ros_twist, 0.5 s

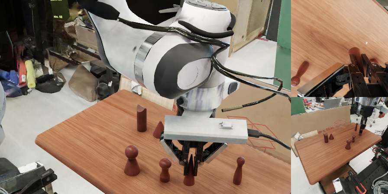R 535 -100 72, -1 0 -100, -65 76 1, 16. Camera 74 -412 580, 62 59 -52, 69 -72 0

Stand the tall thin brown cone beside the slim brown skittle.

twist: {linear: {x: 0.123, y: 0.009, z: 0.009}, angular: {x: 0.00, y: 0.00, z: 0.00}}
gripper: {position: 0.000}
